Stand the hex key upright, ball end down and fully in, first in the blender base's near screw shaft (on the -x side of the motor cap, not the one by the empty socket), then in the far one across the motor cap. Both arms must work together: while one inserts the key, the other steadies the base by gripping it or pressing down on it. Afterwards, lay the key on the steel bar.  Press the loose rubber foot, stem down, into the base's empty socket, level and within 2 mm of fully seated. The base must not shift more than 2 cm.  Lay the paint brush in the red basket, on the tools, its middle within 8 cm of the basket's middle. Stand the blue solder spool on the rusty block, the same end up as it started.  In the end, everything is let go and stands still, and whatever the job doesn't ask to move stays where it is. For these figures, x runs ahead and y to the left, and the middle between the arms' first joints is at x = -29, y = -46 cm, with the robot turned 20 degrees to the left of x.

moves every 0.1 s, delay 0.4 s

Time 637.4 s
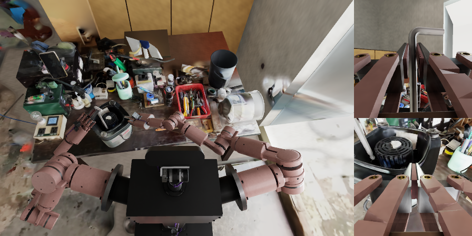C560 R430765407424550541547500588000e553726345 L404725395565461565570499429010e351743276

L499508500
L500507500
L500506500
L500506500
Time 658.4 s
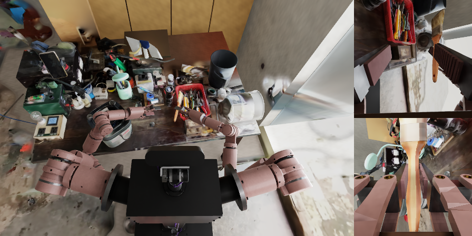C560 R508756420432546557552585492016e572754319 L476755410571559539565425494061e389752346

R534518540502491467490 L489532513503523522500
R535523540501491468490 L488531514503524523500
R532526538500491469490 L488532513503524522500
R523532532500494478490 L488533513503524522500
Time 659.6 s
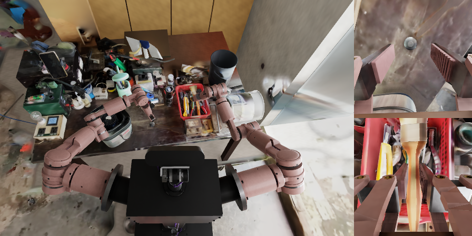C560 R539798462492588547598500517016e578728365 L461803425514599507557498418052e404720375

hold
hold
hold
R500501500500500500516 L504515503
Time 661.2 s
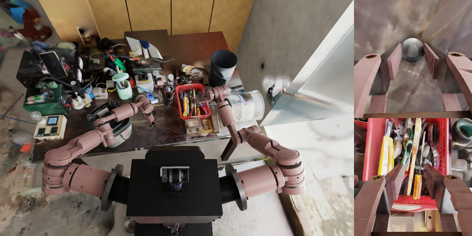C560 R540791455492588548598500518030e580735361 L462822426513599507557498418033e413724372

R495472482496525516526 L498462498500500499490
R493467478496528519516 L507449504502500493490
R492465478496529520500 L514442508504499488490
R487464476496527522500 L514439506507499482490
R481462473496524525500 L514439502508500477490
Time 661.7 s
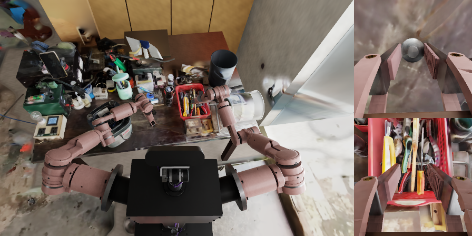C560 R539785451490588546599512498054e578736359 L462814425513599507557498418033e408724373

R472463471499517529500 L510446493510500472490
R462465468503510531500 L506451487512498467490
R457469466505504531500 L504454482511499466490
R455472466506500531500 L502458481510499466490
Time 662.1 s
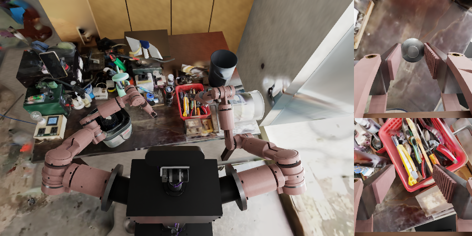C560 R534770439479586546580542457055e571739351 L469787428538591515556490418033e391727370

R454475466505499531500e506527449 L502458483510498466490
R454474466506500531500e514527445 L502458483510498466490
R455476466507499530500 L503460482510499467490
R455477467506499530500 L503461482509498467490e506523452
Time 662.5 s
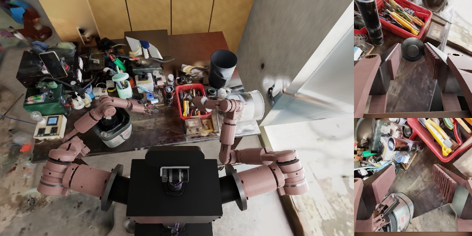C560 R515755425446565554547576456055e566747334 L473765422578555530549477416033e371742353

R454491484503499519500 L501479491504498481490e509514473
R455506502500499508500e505501502 L498498498499499496490
R473503503e507503511
R493502499
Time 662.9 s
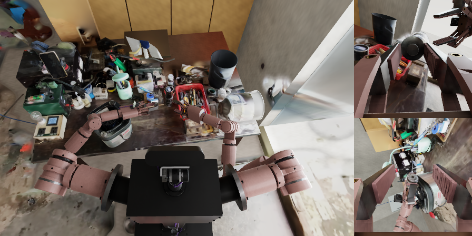C560 R495741412423525559505594466055e569755314 L476745414593503537536471411033e365753333

hold
hold
R495502510
R490504520
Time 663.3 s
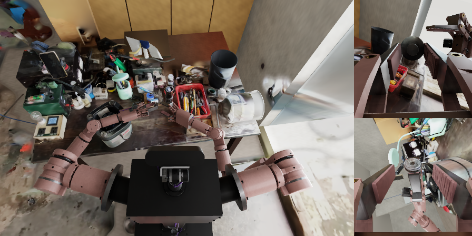C560 R483743412420520557499594466055e570755310 L475745414593500538536469412033e366756327

R488504517
R487504511e505500518
R493502505500501499460e508502512
R499500501500500499460
R500500500500500500460
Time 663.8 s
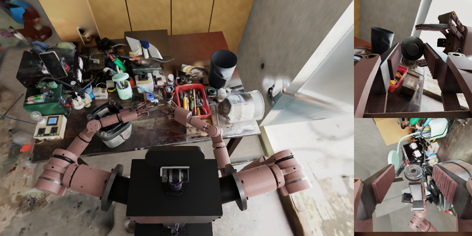C560 R479745417421520558499594466055e570755314 L475745414593500538536469412033e366756327

R500500500500500500469
R500500500500500500469
R500499501500500500469
hold
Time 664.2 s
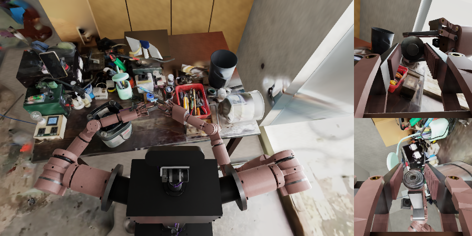C560 R478745419421520558499594466032e571755317 L475745414592500538536469412033e366756327

hold
hold
hold
R500500500500500500514
R500500500500500500510
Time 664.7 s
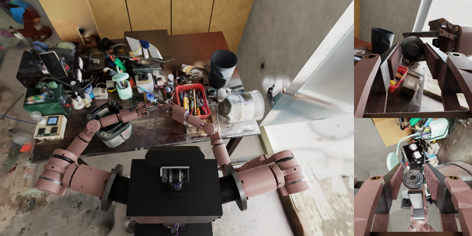C560 R478745419421520558499594465032e571755317 L475745414592500538536469412033e366756327

R500500500500500500509
hold
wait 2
R499500498
R498499497
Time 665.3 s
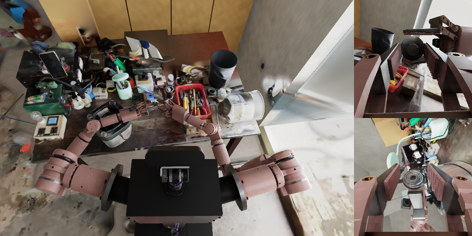C560 R478745419421520558499594465040e571755317 L475745414592500538536469412033e366756327

R498499498500500500460
R500500500500500500460e505502503
R500500500500500500468e506502503
R500500500500500500468
R500500500500500500468
hold
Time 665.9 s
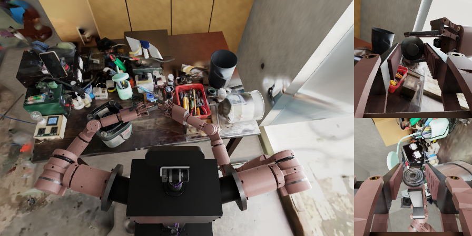C560 R477745419421520558499594466033e570755317 L475745415592500538536469412033e366756327

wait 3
L500500500500500500526
L500500500500500500526
L501500500500500500523
L500500500500500500506
hold
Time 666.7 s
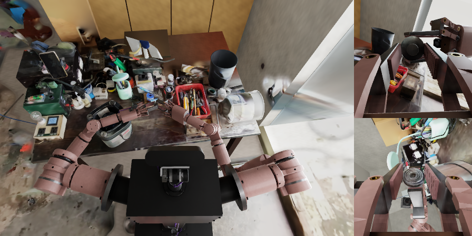C560 R477745419421520558499594466032e571755318 L475745415592500538536469412035e366756327

hold
hold
L481500492
L461500484
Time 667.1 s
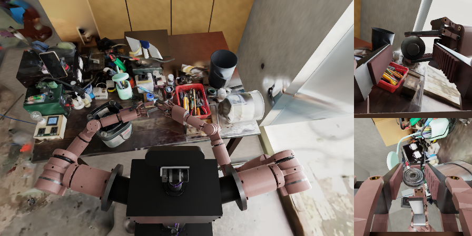C560 R477745419421520558499594466032e572755318 L475745415592500538536469412057e364755325

L452496485509500506473
Re508503505 L448491488517500510473
R486501496512493490490e514502521 L457485496524499515482
R471502494524487480490 L466482504530498518500
R467500493525486479490 L471481504532500519500e492493499
R468502493525485479490 L470479505532500519500e493494500
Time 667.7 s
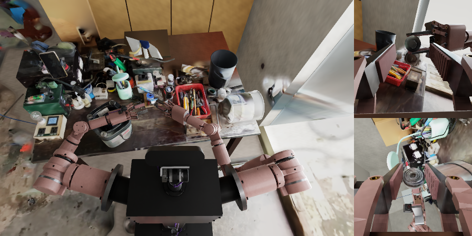C560 R477744418421520558498594465032e573755320 L456742408593501537537484409032e356752319

R468500495526485478490 L469478505532499519500
R469501495526486478490 L469479505532499519500
R469501495526486479490 L471480504531499519500
R468500495526486479490 L470479504531499518500
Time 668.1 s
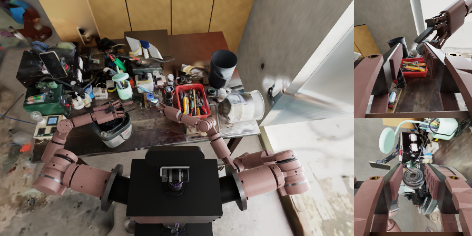C560 R464745415417525549532594506032e575752333 L442735410591510541535538414030e350748316

R468501495525486478490 L470479504531500518500
R469501495525486478490 L471480505531499518500e502501501
R469499496526486478490 L484488503517499510500e504503502
R469500497526486478490 L497496501
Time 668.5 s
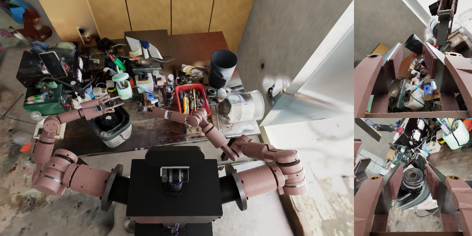C560 R450746412417535542554568550032e572741347 L429724412587514548516583446030e347745315

R473505497523488482490
R477510498519490485490
R488519500510495491490
R499528502
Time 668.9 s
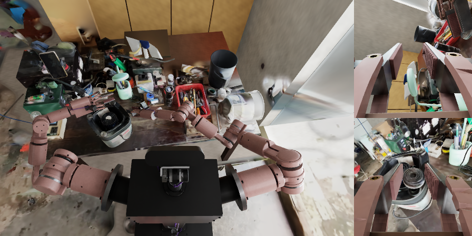C560 R435747409421547540554522581032e563726354 L421719413584515552501596470030e346744315

R502518503
R503505503
R502500504
R502500505
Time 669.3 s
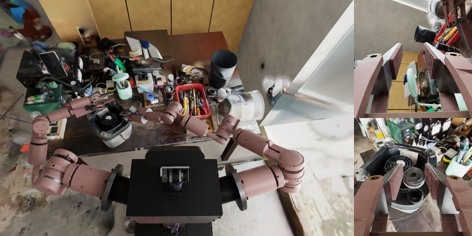C560 R428752407424550541547500588032e555716353 L421719413584515552501596471030e346744315

R502500505
R503500504
R502500502
R500500502
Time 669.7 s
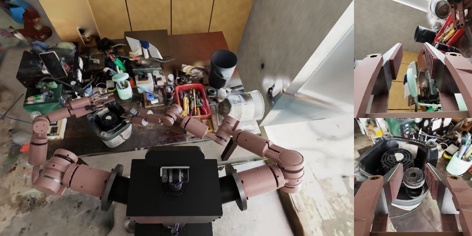C560 R429756407424551541547500588032e555718353 L421719413584515552501596470030e346744315

hold
hold
hold
hold
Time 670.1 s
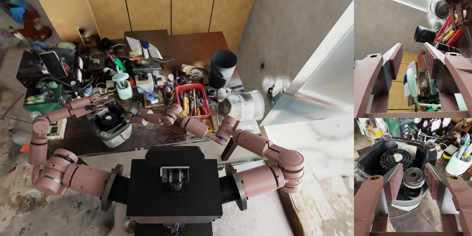C560 R429756408424551541548500588032e555718353 L421719412584515552501596470030e346744315

R502504500
R503508499
R502509499
R501508499
R500507500
R500506500
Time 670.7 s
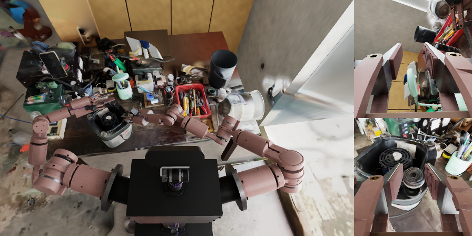C560 R430758408425551541548500588032e555718353 L421719413584515552501596470030e346744315

R500506500
R500506500
R500506500
R501507500
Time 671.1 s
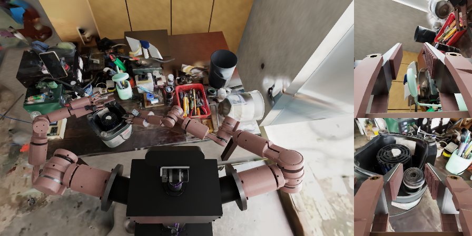C560 R430760408424550541548500588032e556720352 L421719413584515552501596470030e346744315

R500506500
R500507500
R501504500
hold
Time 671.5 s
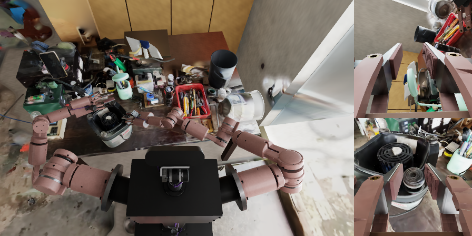C560 R429762407424550541548501588032e555720351 L421719413584515552501596470030e346744315

hold
hold
hold
hold
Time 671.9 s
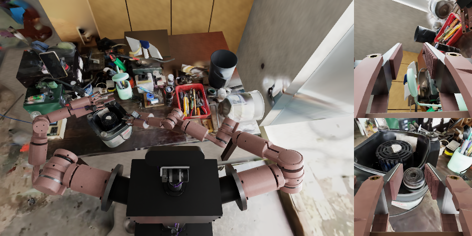C560 R429763407424550541548501588032e555721351 L421719413584515552501596470030e346744315

R501503501
R502505502
R502504501
R501502500
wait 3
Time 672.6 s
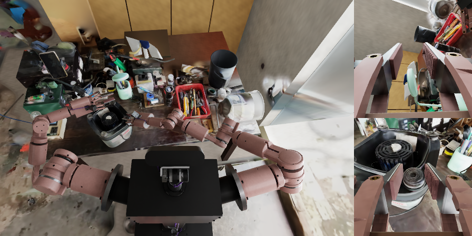C560 R429764408424550541548501588032e555721351 L421719413584515552501596470030e346744315

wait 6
R501502501
hold
hold
hold
R501497500500499500525
R501494500500499500525
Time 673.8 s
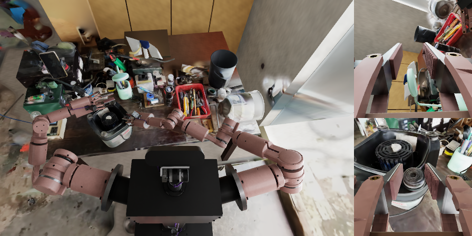C560 R429764407424550541548501588032e556721351 L421719413584515552501596470030e346744315

R501496501501500500521
R500499500500500500505
R511484496500500500507
R523467493500500500507
R541484501 L512510510507501512500
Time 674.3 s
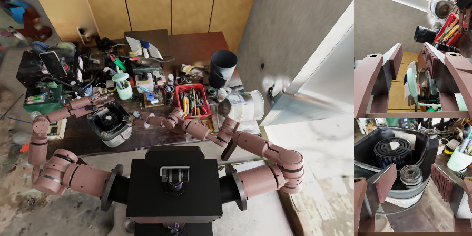C560 R430763408424550541547500588055e558722353 L421719413584515552501596470030e346744315

R555507507 L524520520515503525500
R561515510500502499500 L528522522517504529500
R561513509500503498500 L529523522517503530500
R561508508499505498500 L529523523518503530500e513494542
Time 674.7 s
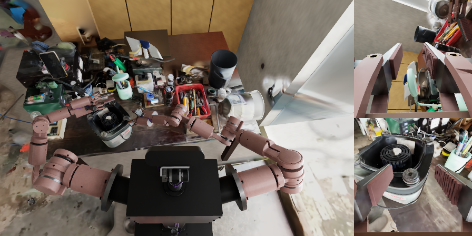C560 R440755406423550541547500588062e567726357 L423722415582520553494596473030e346743319

R562504507497506497500 L531522523518504529500e523499545
R562501505497507496500 L531522523517504529500
R562499505498508496500e537509497 L531523523517504530500
R562498506497508496500e536507496 L531528526515505529500
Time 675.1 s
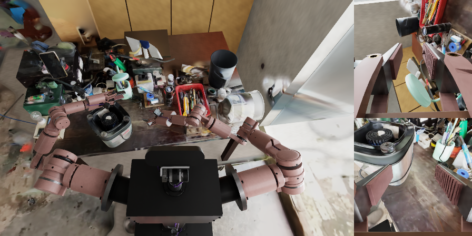C560 R463761409426552543550500587062e587735361 L433730424572539557455589496030e346738332

R562497506497509497500 L528533530513505529500
R561498505497509497500 L524540532509504527500
R561498505497508496500 L519542534506503523500
R561499505497508496500 L515546533503503521500
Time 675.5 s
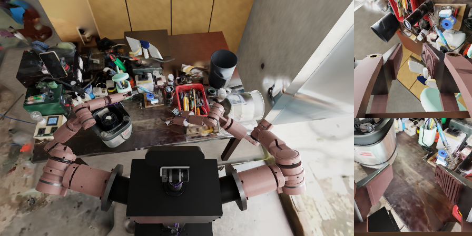C560 R493762411435559548560501580062e607738362 L447742436552554566418553521030e359737352

R562497506497508496500 L512546533502503520500
R563498506497508495500 L506544528501502515500
R562498505497509496500e539488492 L500542523499501510500
R562498505497509496500e539487489 L496540519498501506500e509498504
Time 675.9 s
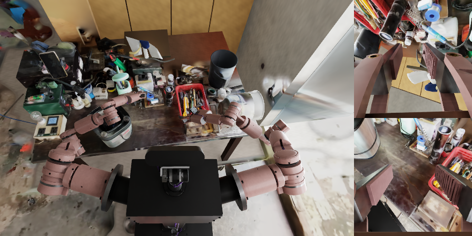C560 R519760413445565553570502571062e623736362 L455762451533564569406516530030e374735363

R562499505497508496500 L492539516498501503500
R562498506497508496500 L490539515
R561499504497508496500 L488540514498499502500
R535500503499505497500 L495533515498499501537
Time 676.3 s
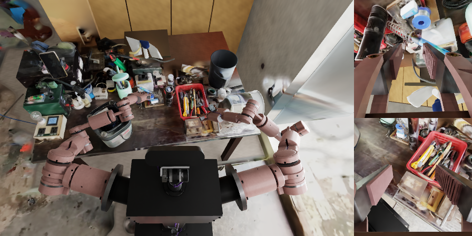C560 R546759415456571555579501561062e641728359 L457780462524569568405501532030e383734367

R511500502 L504523517499500500537
L504519516499500501525
L504517515500500501507
L502509508
